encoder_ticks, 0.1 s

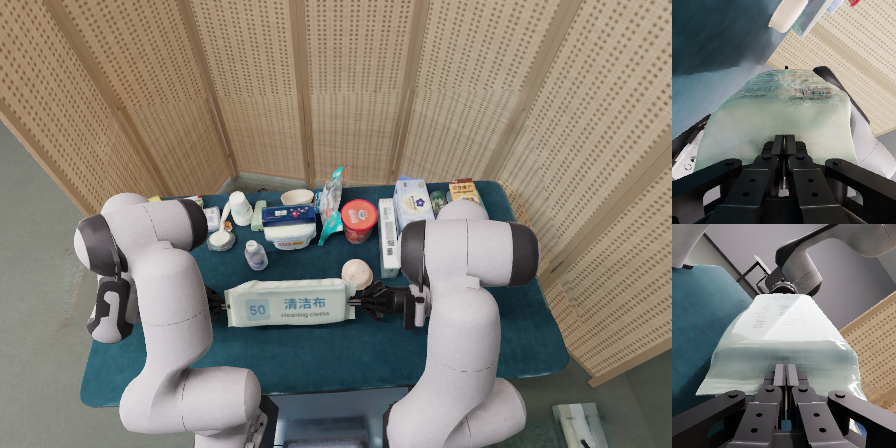R joints 17 28 -25 -150 82 80 87, 304 -57 115, -5 100 -3, 65 6 76, 1. L joints 8 41 40 -138 -56 64 12, 269 290 118, 10 -100 0, 64 7 77, 1. Camera -93 -32 1136, 53 4 -84, 6 -100 0
2236,2368,1765,336,2976,2959,3043,1,2137,2513,2503,483,1411,2780,2183,1

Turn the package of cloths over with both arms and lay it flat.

2228,2388,1766,352,2953,2929,3195,0,2098,2510,2516,463,1393,2782,2021,0
